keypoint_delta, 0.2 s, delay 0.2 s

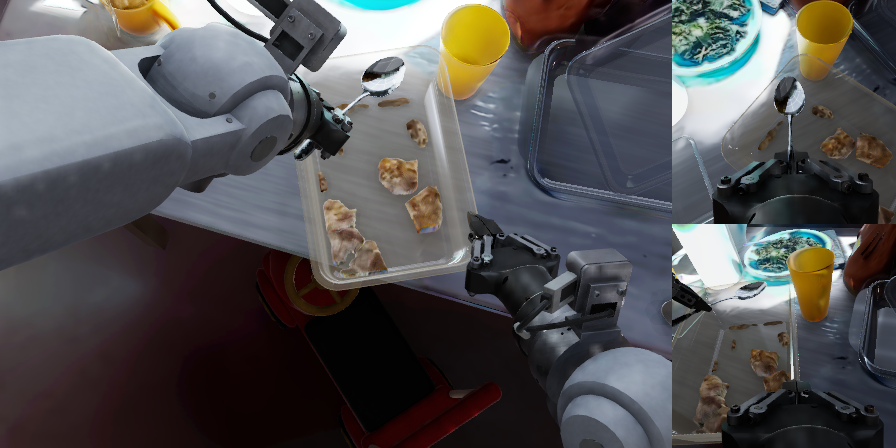R 141 730 179, -22 70 68, 98 16 15, 2. L -2 704 281, 28 91 32, 74 0 -67, 7. Camera 811, 0 97 23, 100 0 0

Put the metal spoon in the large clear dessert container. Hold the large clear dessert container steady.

R500500500505501500496499499 L519542494497499503508499494
